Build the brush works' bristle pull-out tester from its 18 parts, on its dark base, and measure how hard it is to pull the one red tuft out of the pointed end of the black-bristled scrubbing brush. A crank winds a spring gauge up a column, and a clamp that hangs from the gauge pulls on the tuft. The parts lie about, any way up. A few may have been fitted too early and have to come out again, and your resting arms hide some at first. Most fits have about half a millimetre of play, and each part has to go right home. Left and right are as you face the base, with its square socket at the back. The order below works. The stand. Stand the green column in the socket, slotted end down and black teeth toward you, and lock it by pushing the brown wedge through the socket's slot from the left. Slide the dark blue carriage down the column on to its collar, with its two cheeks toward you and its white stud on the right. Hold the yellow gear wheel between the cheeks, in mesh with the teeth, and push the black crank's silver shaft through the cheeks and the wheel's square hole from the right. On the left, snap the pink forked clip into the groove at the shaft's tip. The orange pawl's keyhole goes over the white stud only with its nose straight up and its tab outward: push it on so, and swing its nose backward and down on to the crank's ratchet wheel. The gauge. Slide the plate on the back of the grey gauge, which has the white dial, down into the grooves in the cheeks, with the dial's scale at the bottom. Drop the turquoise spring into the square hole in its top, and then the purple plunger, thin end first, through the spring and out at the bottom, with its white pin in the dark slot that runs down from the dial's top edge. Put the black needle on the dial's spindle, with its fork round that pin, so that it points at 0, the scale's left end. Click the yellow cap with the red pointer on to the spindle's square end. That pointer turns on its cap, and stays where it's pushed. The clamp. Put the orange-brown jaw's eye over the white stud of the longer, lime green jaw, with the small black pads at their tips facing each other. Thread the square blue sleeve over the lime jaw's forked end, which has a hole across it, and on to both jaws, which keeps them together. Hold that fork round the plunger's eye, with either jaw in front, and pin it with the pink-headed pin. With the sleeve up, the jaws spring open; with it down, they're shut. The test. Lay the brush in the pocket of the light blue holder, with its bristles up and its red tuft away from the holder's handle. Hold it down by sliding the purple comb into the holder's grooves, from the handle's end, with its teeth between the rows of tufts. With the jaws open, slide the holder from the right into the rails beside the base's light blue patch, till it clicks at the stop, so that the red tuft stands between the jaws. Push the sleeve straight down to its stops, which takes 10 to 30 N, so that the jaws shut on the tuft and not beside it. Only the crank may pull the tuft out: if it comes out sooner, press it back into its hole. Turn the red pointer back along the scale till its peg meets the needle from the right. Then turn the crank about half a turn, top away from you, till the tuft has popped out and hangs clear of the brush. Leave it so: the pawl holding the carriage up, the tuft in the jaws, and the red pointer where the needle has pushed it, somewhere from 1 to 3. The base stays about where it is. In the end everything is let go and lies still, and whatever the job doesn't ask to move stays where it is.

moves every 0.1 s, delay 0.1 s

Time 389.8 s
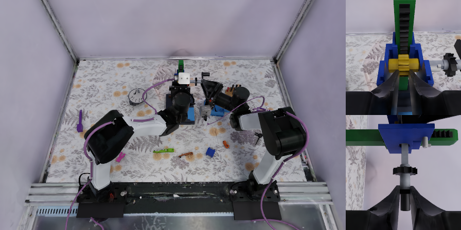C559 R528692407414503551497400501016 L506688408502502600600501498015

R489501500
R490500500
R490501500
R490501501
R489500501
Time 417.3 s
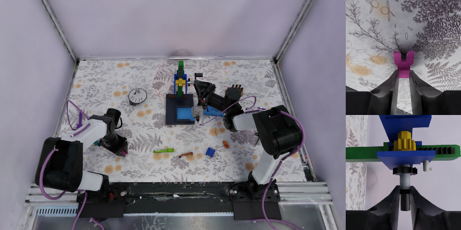C559 R521692406414503551498400502016 L443737343500600501550499587015

L501499498
hold
hold
hold
hold
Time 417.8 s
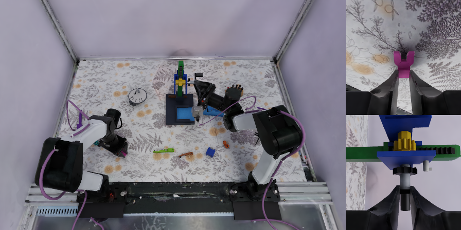C559 R521692406414503551498400502016 L443737342500600500550500587015

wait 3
L500502500
L500504500
L500505500
L501506501
L501505502
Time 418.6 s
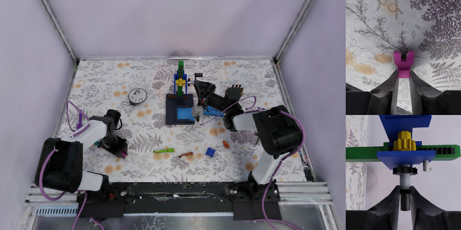C559 R521692406414503551498400502016 L443738341500600499550501587015

L501505504
L501505505
L501506505
L501506504
L501505503
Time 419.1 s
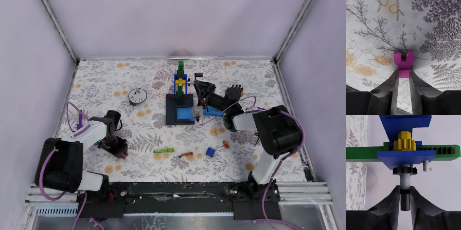C559 R521692406414503551498400502016 L443739341501600499550501587015

L501504503
L501504503
L501504503
L501503502
L500500500
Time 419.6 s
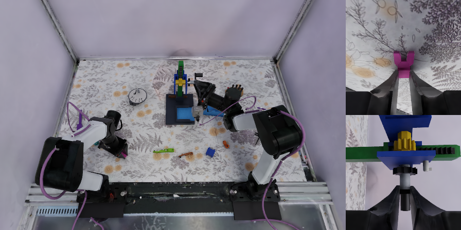C559 R521692406414503551498400502016 L443739341501600499550500587015

hold
L500499500
L499498500
L499497500
L499496500
L499495500
L499495500
L499495501
L499495502501500500524
L499495502501500500524
L499495502501500500521
L499495502
L499491502
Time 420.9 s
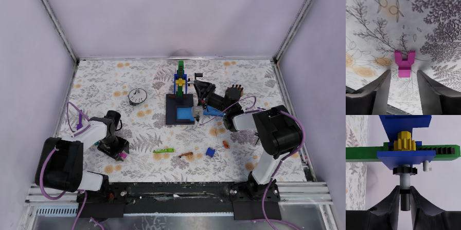C559 R521692406414503551498400502016 L443739341501600499550501587038

L500487503
L500479502
L500473501
L500468497499506500500
L500465494498512501500
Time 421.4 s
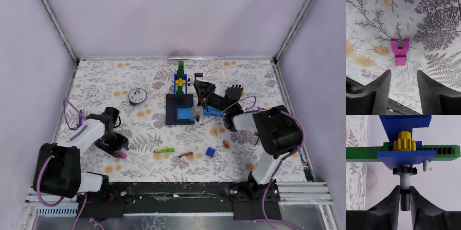C559 R521692406414503551498400502016 L443732343501600502549498587038

L499470489497519501500
L500476486497524501500
L500482484497528501500
L500485485497530501500
L501487487498531501500
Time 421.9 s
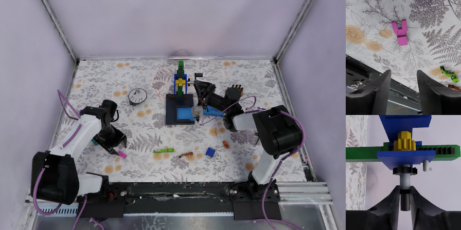C559 R521692406414503551498400502016 L443721342501600502566498575038

L501488489499532501500
L501489490499532501500
L501489491500532501500
L500490493500532501500
L499492493500531501500
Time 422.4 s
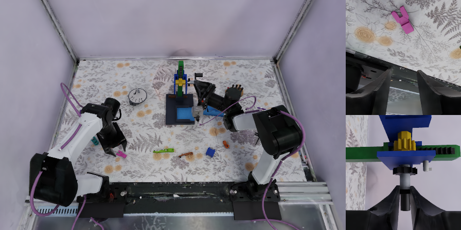C559 R521692406414503551498400502016 L443717339501600500588499548038

L498492494500531501500
L498493495500531500500
L498493496501532500500
L499494497501532500500
L499494497501532500500
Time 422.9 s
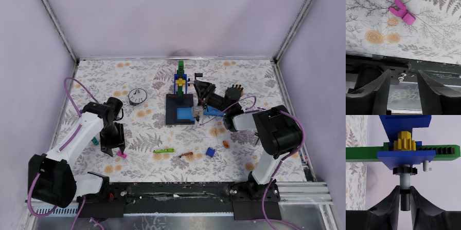C559 R521692406414503551498400502016 L442714337500600499599500516038

L500495498501532500500
L499495499501532500500
L499495500501532500500
L499496501501532500500
L500496502501532500500
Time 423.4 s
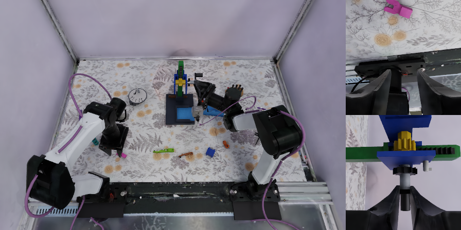C559 R521692406414503551498400502016 L442713336500600499598500481038

L500497502501532500500
L500497502501531500500
L500498503501531500500
L501499503501531500500
L501499504501532500500
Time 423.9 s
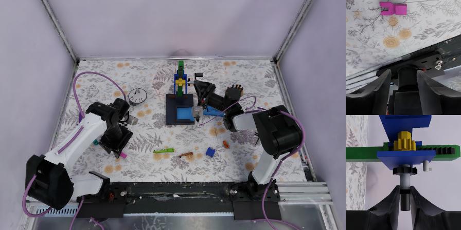C559 R521692406414503551498400502016 L442712336500600499586500449038

L502500505501532500500
L502500505501532500500
L502501506502532500500
L502502506502532500500
L502502506501531500500
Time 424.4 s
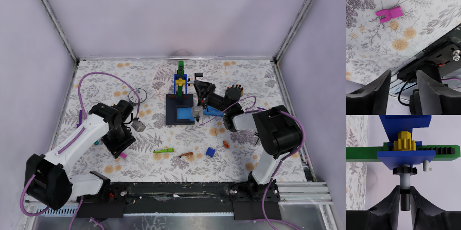C559 R521692406414503551498400502016 L442712337500600499563500423038

L503504506501531500500
L503506505500531501500
L504507505500532501500
L504509504500532501500
L504511505500532501500
